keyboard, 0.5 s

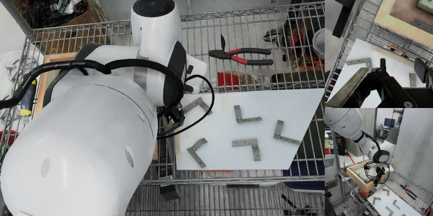R -113 765 368, -10 99 -12, -44 6 90, 50. Camera 866, -14 88 45, 99 16 0

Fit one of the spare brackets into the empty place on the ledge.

> d39 f36 s19 q4 j4
